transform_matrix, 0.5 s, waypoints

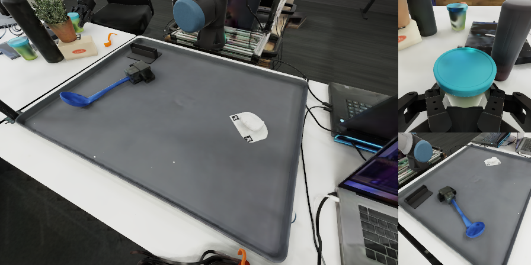R 206 -707 28, 87 1 -50, 1 -100 0, 56. Camera 836 313 412, -54 -24 -81, -42 91 2
matrix: 0.497 0.010 0.868 0.206 0.001 -1.000 0.011 -0.707 0.868 -0.005 -0.497 0.028; gripper: 0.056

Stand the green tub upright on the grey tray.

matrix: 0.501 0.010 0.865 0.206 0.012 -1.000 0.005 -0.707 0.865 0.008 -0.501 0.080; gripper: 0.016
